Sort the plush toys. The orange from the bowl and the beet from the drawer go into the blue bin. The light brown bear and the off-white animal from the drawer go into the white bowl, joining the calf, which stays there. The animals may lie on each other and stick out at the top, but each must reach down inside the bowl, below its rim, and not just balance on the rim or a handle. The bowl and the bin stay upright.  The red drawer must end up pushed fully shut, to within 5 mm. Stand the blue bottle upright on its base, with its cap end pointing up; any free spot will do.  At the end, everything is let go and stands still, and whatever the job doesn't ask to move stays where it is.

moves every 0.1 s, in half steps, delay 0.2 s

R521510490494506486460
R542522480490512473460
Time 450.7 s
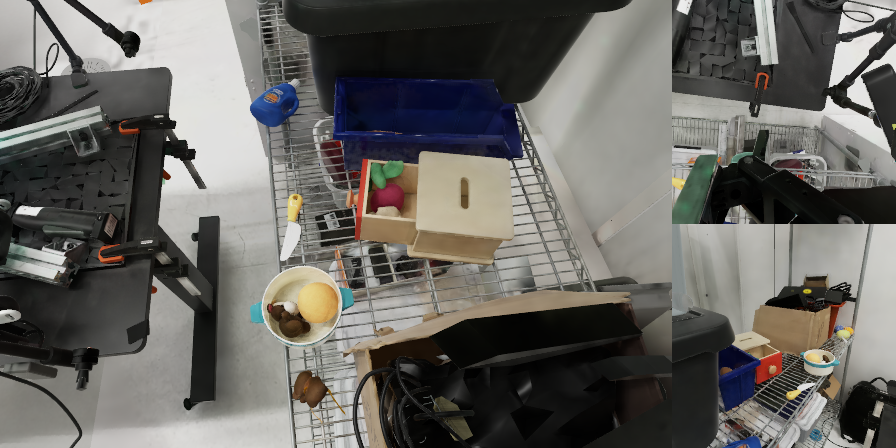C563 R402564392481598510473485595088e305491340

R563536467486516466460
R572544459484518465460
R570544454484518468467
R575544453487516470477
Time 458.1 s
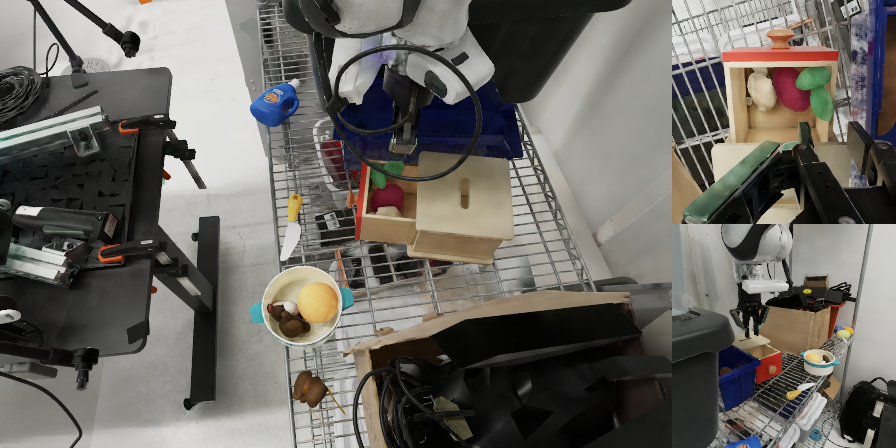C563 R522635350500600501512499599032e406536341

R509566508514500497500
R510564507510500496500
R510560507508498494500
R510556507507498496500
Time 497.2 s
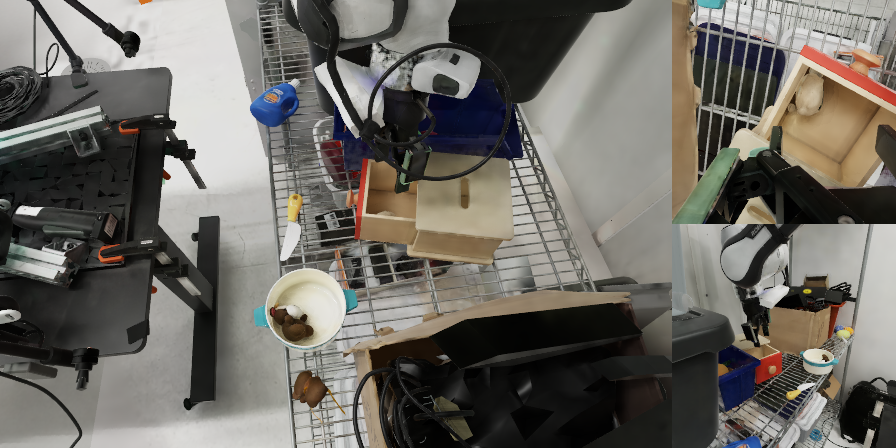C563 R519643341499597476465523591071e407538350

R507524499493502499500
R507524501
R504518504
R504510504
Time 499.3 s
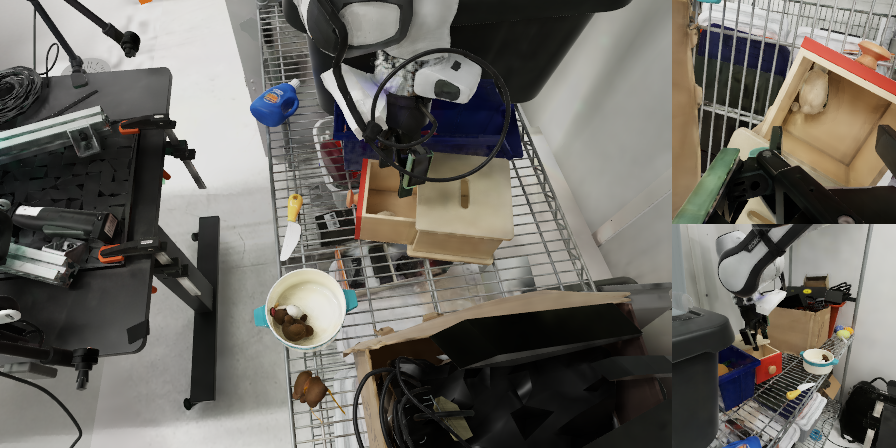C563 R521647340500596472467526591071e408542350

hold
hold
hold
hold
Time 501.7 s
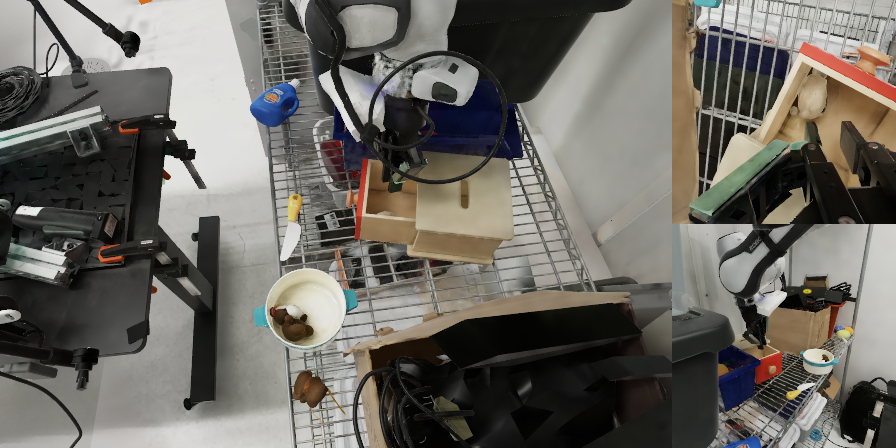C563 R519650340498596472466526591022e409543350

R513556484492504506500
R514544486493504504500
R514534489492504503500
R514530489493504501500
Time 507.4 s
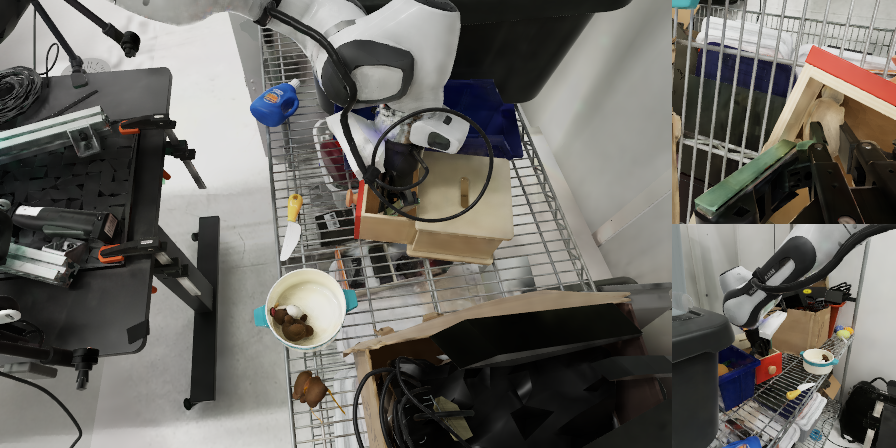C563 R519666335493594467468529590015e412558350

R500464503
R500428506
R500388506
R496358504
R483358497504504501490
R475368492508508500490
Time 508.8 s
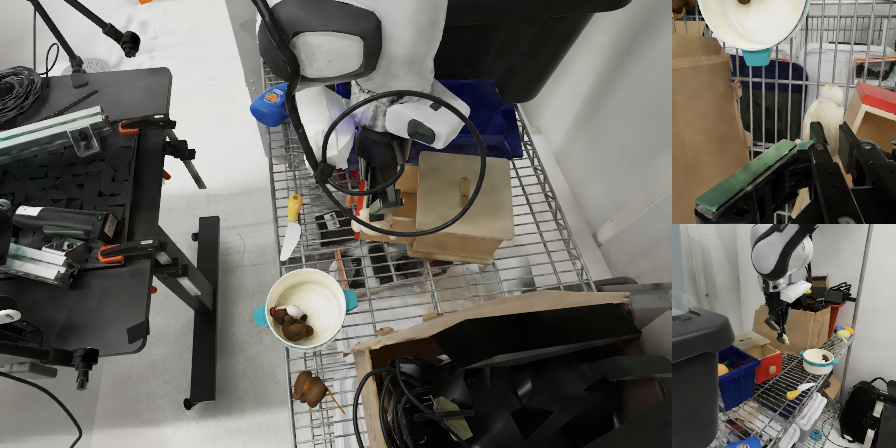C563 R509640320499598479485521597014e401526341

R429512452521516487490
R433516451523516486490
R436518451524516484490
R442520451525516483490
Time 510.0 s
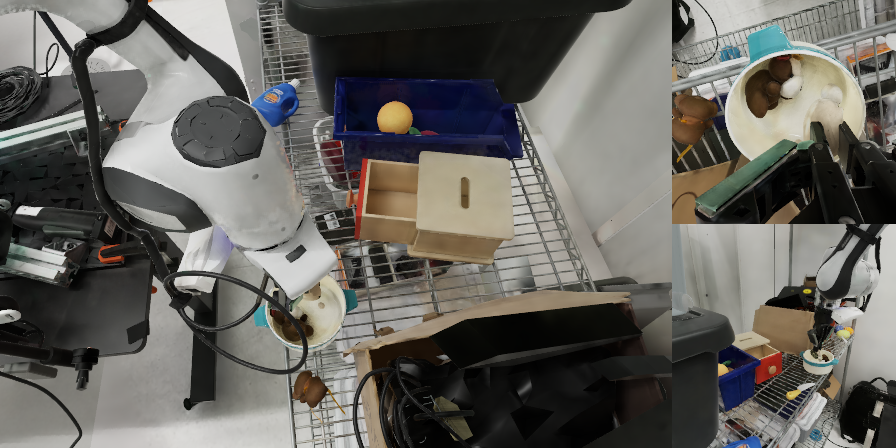C563 R485655301512599498511500599014e391515326

R531534497504496496490
R531530497504496496490
R533528496504496496490
R535528496504496496490
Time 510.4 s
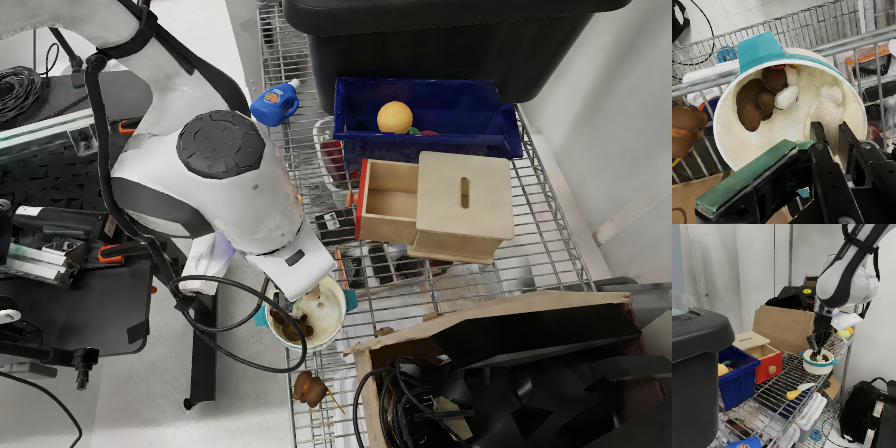C563 R484660302512599498511500599014e393518326

R535528496504496496490
R537528494504496496490
R538524493504496496490
R540518494504496496490
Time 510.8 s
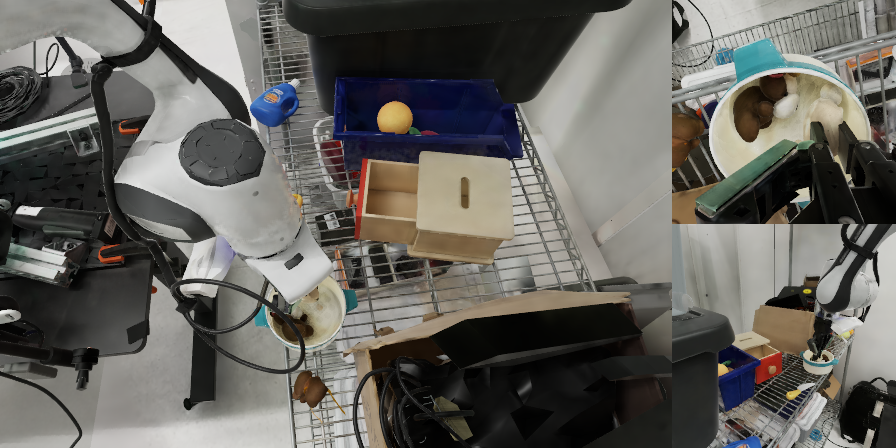C563 R483662302512599498511500599014e394519326

R541514493504496496490
R541510493504496496490
R541508493504496496490
R540510494504496496490
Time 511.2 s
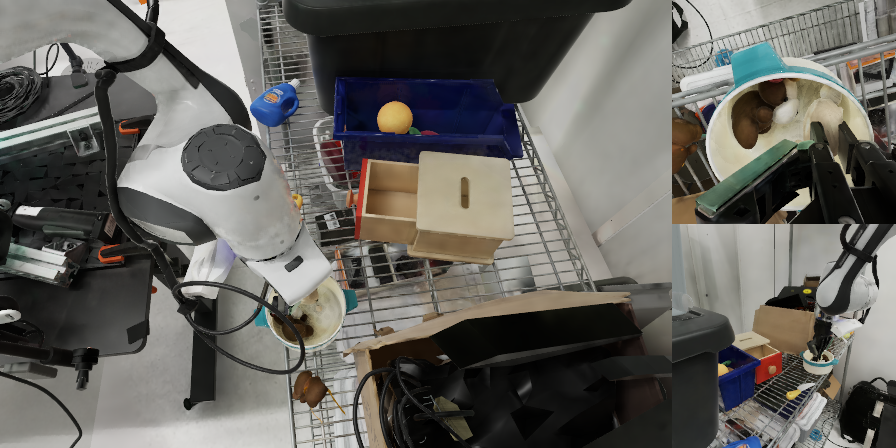C563 R483663302512599498511500599014e395520325

R537508494504498496490
R532502493
R527496493
R517490494
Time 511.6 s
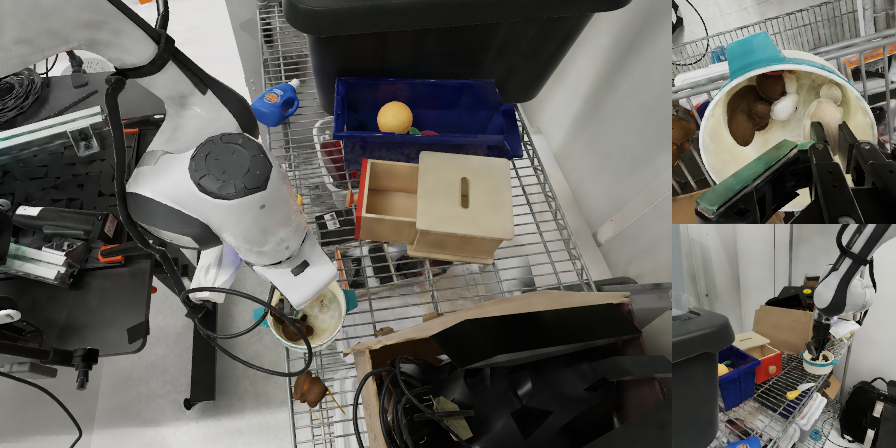C563 R486666302513599500510498599014e396522325

R507490499
R499492501
R494496503
R493496504
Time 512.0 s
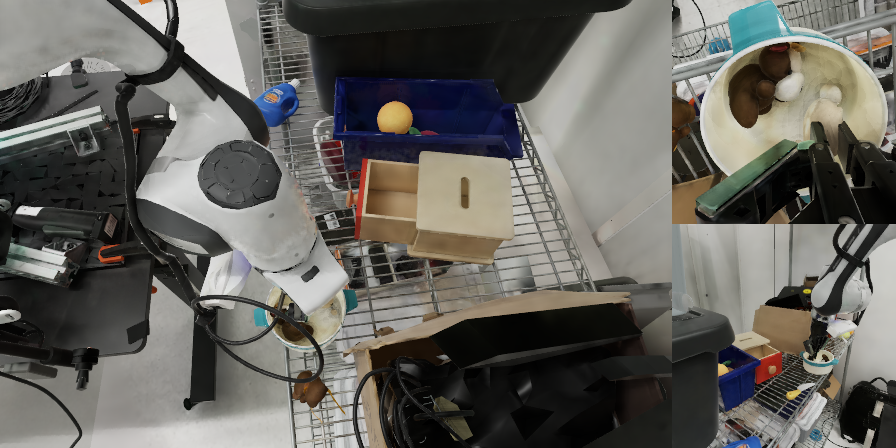C563 R489665301515599501510498599014e397524324

R493496501
R493496501
R494496500
R496496501
R496496501
R496496501
R496496501
R496496501
R496496501
R493498501
R494500500
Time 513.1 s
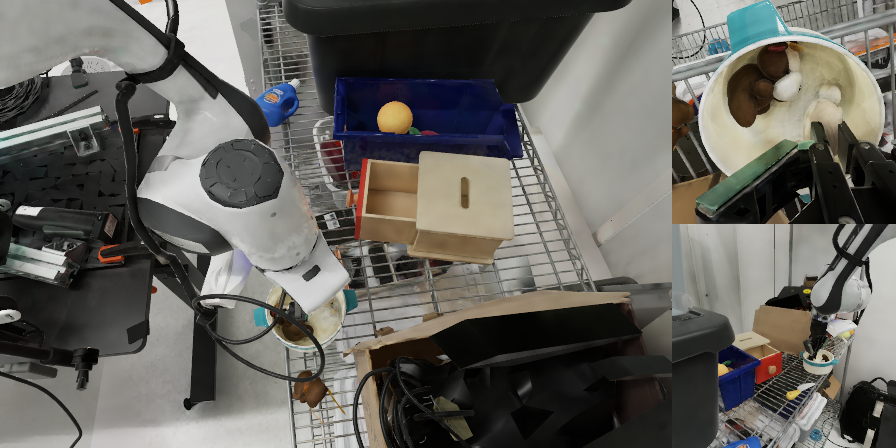C563 R489665301514599501510498599013e396523324

R496500501
hold
hold
hold
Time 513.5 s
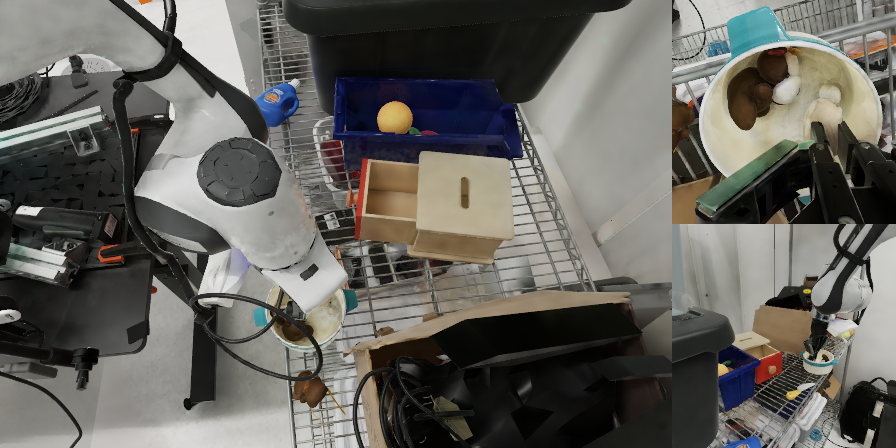C563 R488665301514599501510498599013e396523324

hold
R501500499499500499517
R501500499499500499517
R501500499499500499517
R501500499499500499508
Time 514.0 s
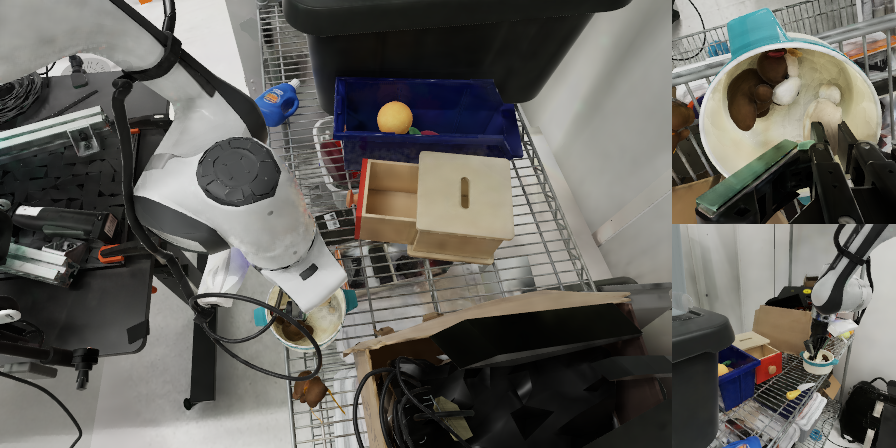C563 R488665301514599501510498599022e396523324

hold
hold
hold
hold
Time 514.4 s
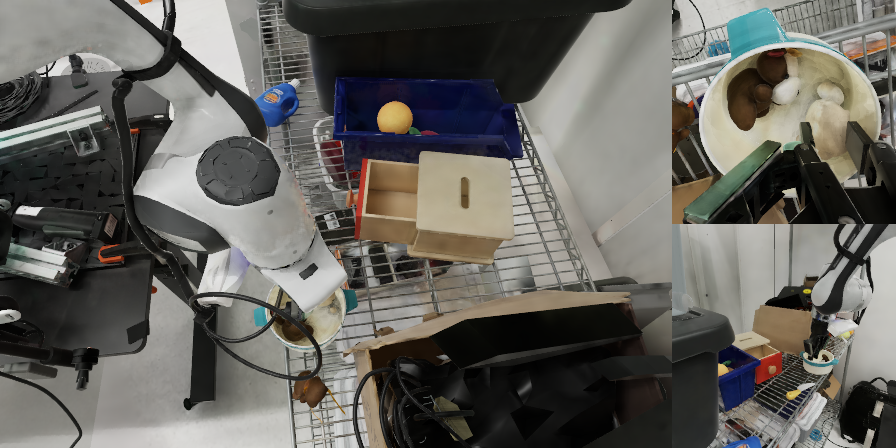C563 R488664301514599501510498600031e396523324

hold
hold
hold
R500458500
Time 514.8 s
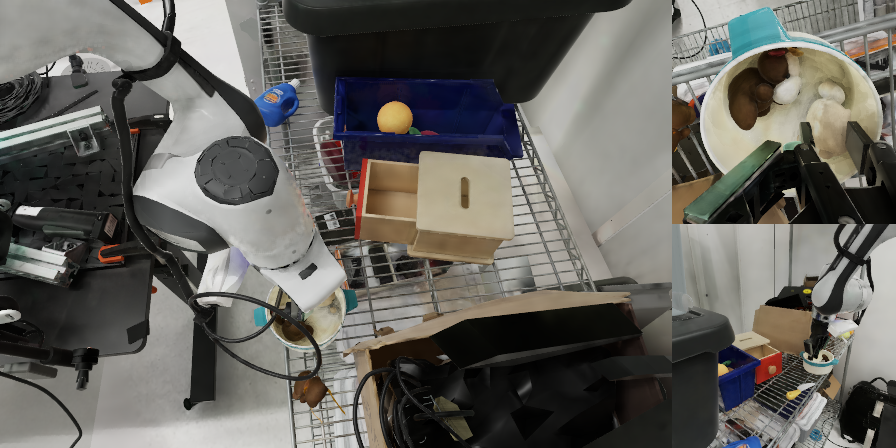C563 R488665301514599500510498600031e396522324

R501416499
R490410473504510501500
R476420448507518504500
R467446439510520504500
R467472425511518506500
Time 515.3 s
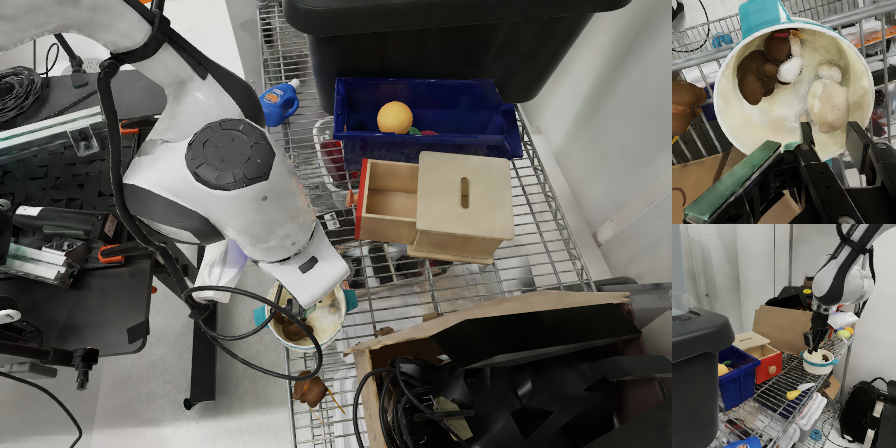C563 R489654298516599500513498599031e393518324

R470490420510516507500
R477498418510512507500
R491500415511510508500
R505500415513508507500
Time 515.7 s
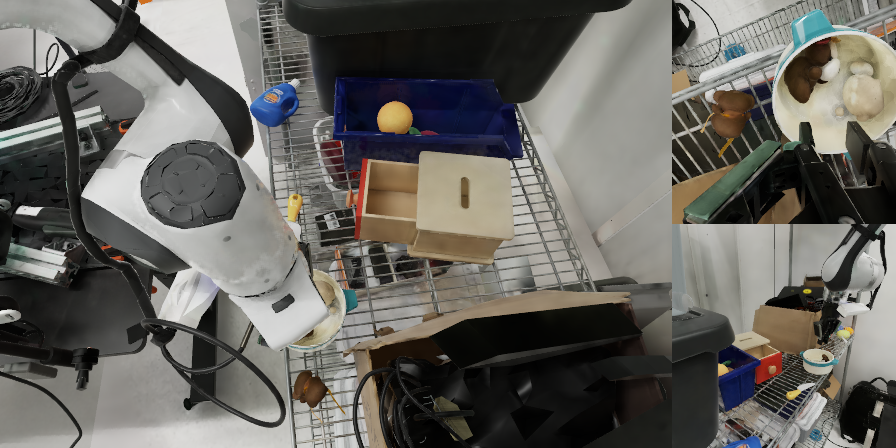C563 R484650286514599501524496597031e389515321

R515504419511506506500
R519510435510502504500
R525522446510502507500
R528528457511502508500
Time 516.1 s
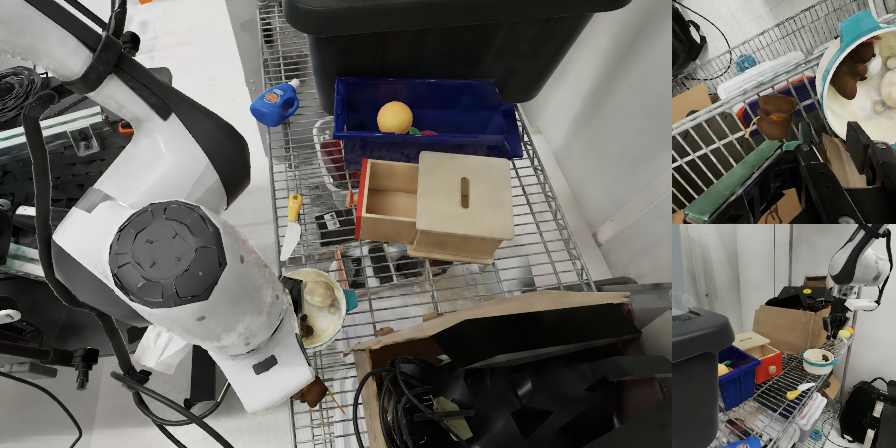C563 R482648274512599503530493595031e388516317

R530530462511502508500
R530530464510502507500
R527528467509502506500
R524524470509502506500
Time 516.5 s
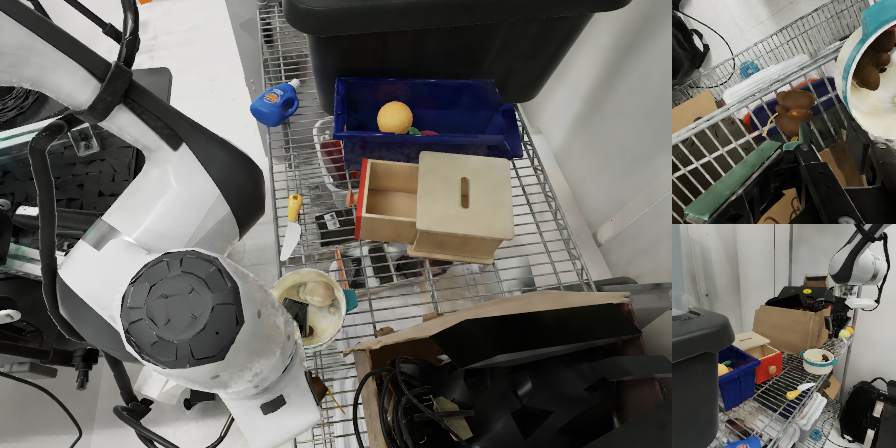C563 R483649269508599506532491594031e390520314

R522522472509502506500
R521520473509504506500
R521520473509504506500
R518520479507502504500
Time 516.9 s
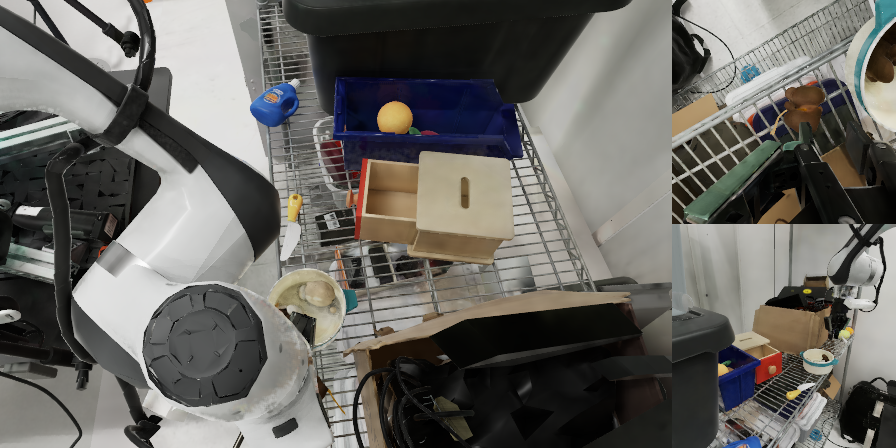C563 R484651266506600508534491594031e392524312

R517518483506502503500
R514516489506502503500
R511514491506502503500
R511512491506502503500
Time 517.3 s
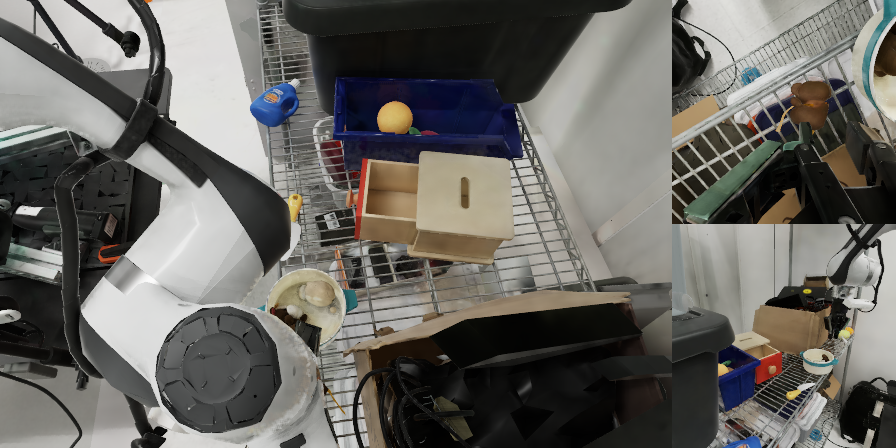C563 R485652265506599508534490593031e393526311

R511512491506502503500
R513510490
R513506493
R513502496
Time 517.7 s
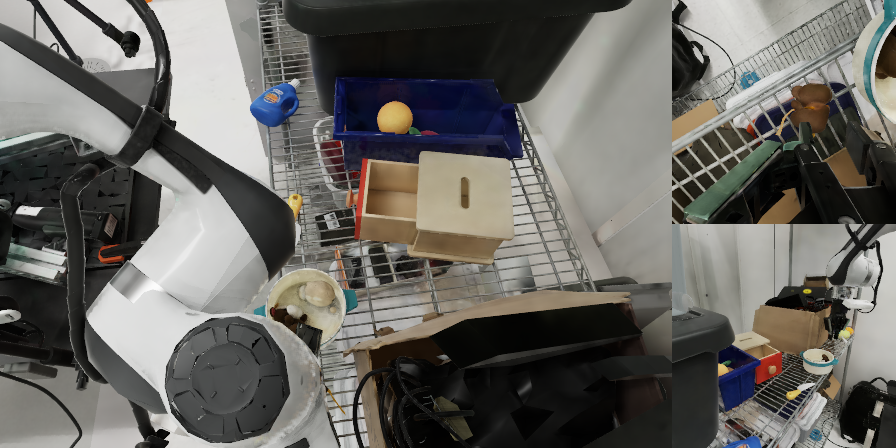C563 R485653264504599510535489593031e393528310

R508498500
R504494501
R500494503
R497496503
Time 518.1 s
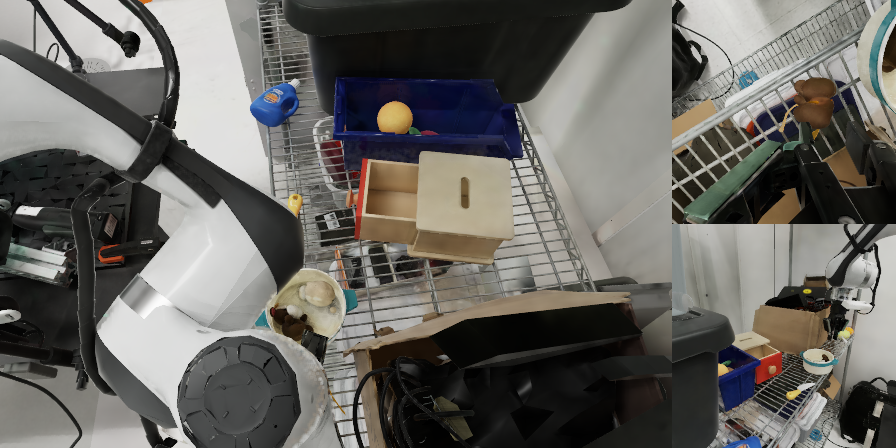C563 R487654263504599511535488593031e394530309

R494498503
R494498503
R494498503
R494498503
R494498503
R494498503
R494498503
R494498503
R494498503
R496498501
R497496500
R497496500
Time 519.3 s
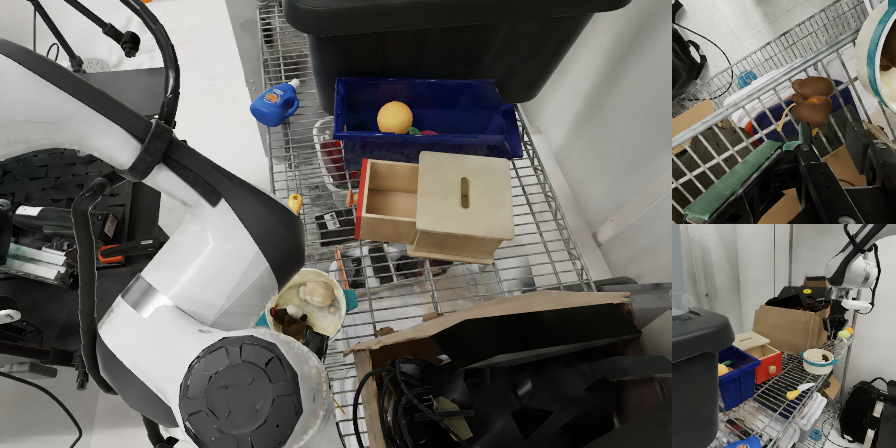C563 R487654264504599511535488593031e394530309

hold
hold
hold
hold
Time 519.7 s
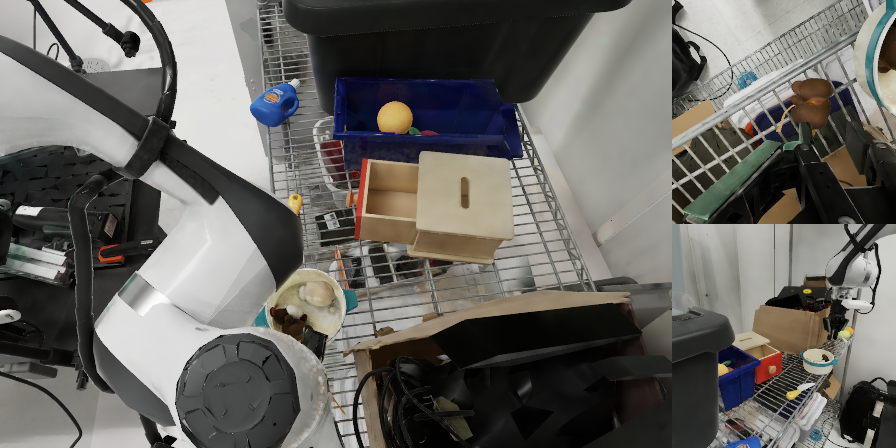C563 R486653264504599511535488593031e394529309

hold
hold
R503502497499500499536
R503502497499500499536
R503502497499500499533
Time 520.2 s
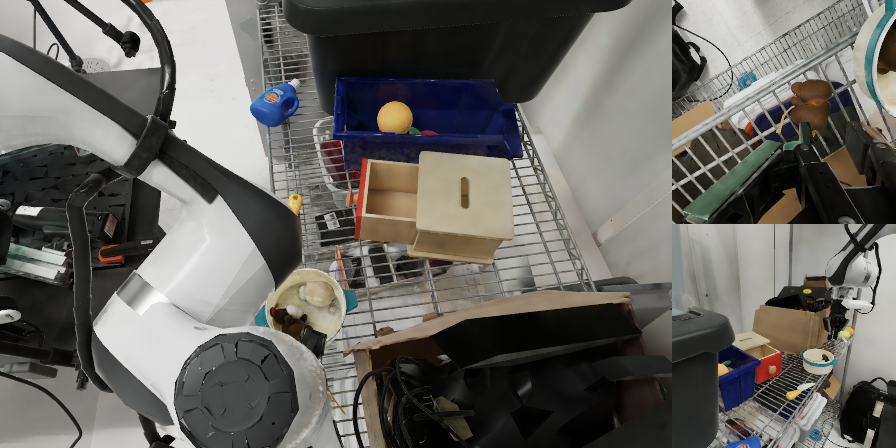C563 R486653264504599511535488593033e394529309

R501502499499500499523
R501502499499500499514
R501500499500500500505
hold
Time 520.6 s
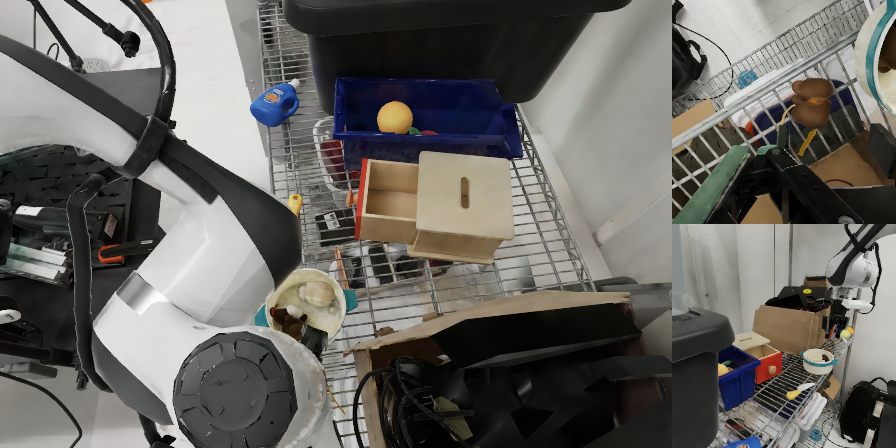C563 R486653264505599511535488593066e394529309

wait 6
R501530501
R503556503
R503564503
R506576503
R511574503
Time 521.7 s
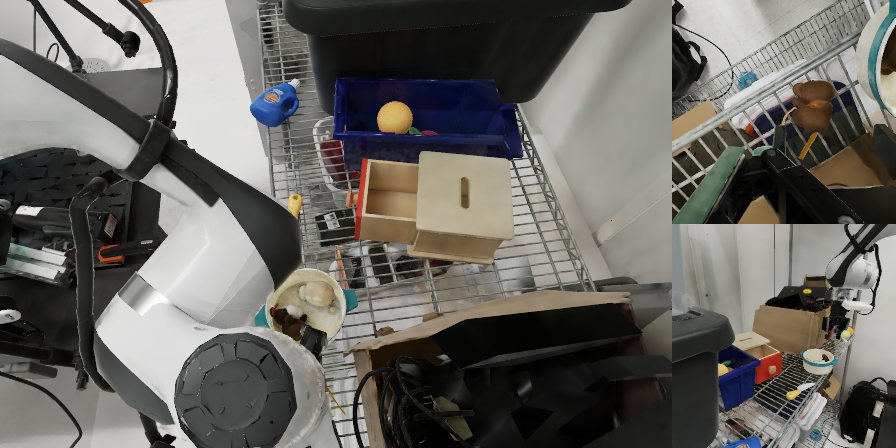C563 R485657264504599511536488593066e394530309

R517568503
R518552501
R523544500
R523538497
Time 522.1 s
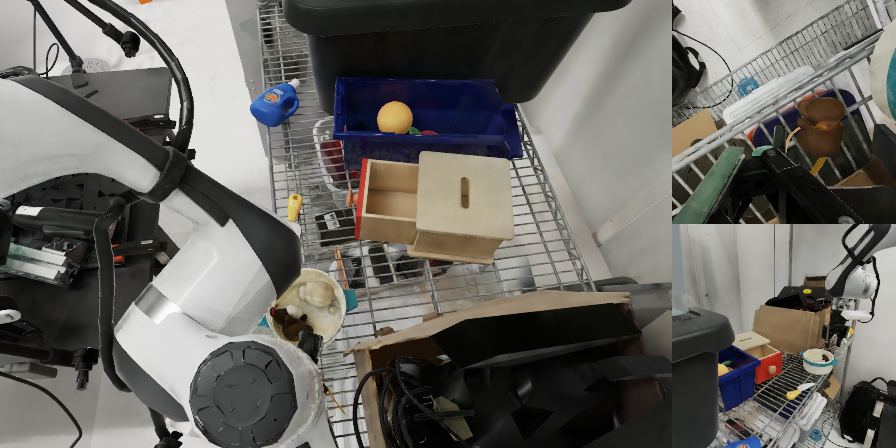C563 R484665265503599511536488593066e396534308

R523536497
R521536498
R521536498
R521536501
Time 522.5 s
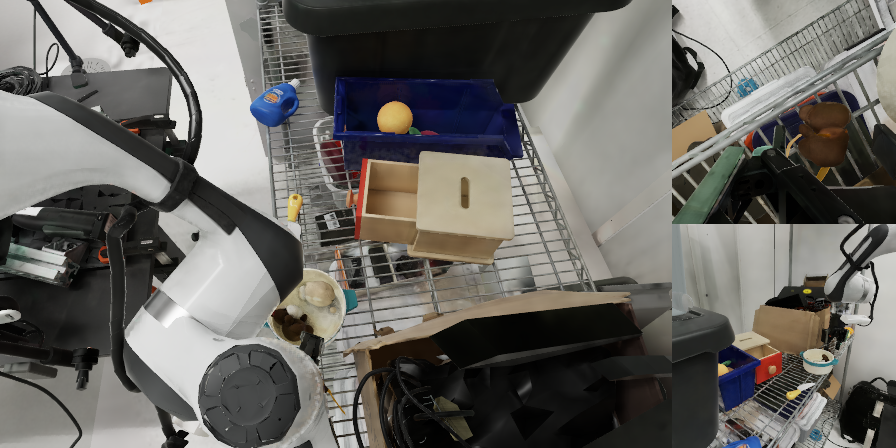C563 R484668265503599511536488593066e397537307

R521536501
R520530500
R521524498
R520520497
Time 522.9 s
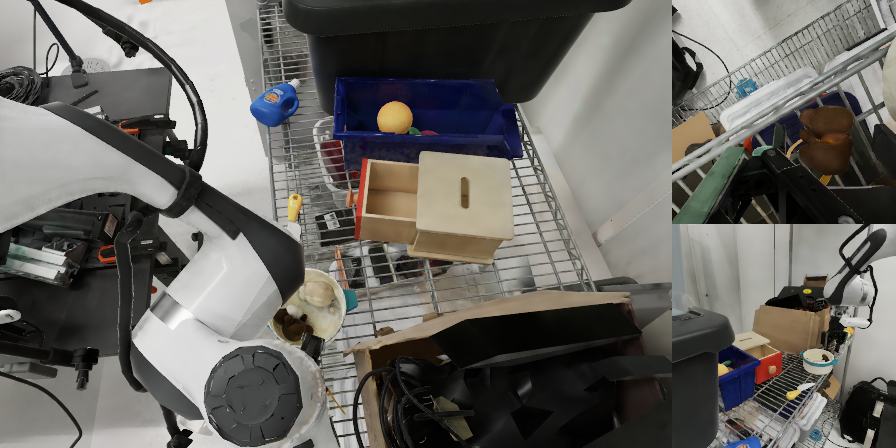C563 R485671266503599511536488593066e398538307

R520516497
R518516498
R518516498
R516516499
